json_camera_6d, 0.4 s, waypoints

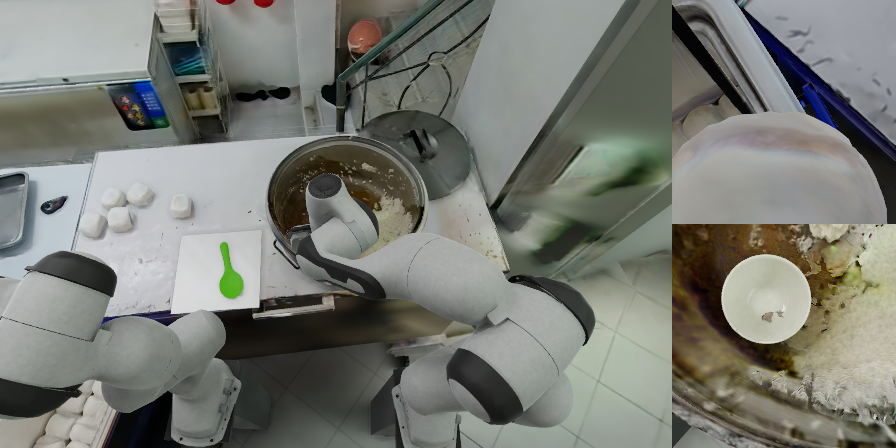R -12 59 1051, 4 48 87, 99 -16 4, 46. L -698 282 1049, 0 52 86, 66 -65 39, 60. Camera 1478, 2 -50 -86
{"right": {"position": [-0.012, 0.059, 1.051], "rotation": [-0.159, -0.861, 0.484, 0.986, -0.158, 0.043], "gripper": 0.046}, "left": {"position": [-0.698, 0.282, 1.049], "rotation": [-0.755, -0.560, 0.341, 0.655, -0.647, 0.389], "gripper": 0.060}}

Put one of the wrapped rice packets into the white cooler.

{"right": {"position": [0.048, 0.055, 1.044], "rotation": [-0.116, -0.862, 0.494, 0.993, -0.115, 0.031], "gripper": 0.046}, "left": {"position": [-0.708, 0.333, 1.019], "rotation": [-0.827, -0.472, 0.304, 0.561, -0.711, 0.423], "gripper": 0.055}}
